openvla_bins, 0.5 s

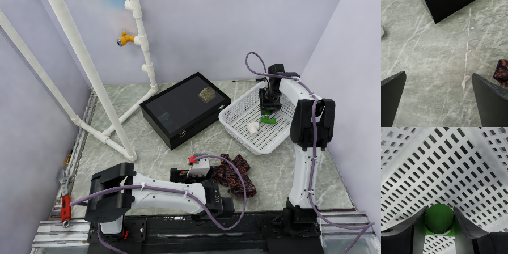R 352 -71 1014, 4 27 96, 100 -1 -4, 33. L -16 167 763, -21 -52 82, 97 -1 24, 88. Camera 851, -2 -57 -82

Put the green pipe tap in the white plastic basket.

128 128 128 127 128 128 138 128 128 128 128 128 128 255
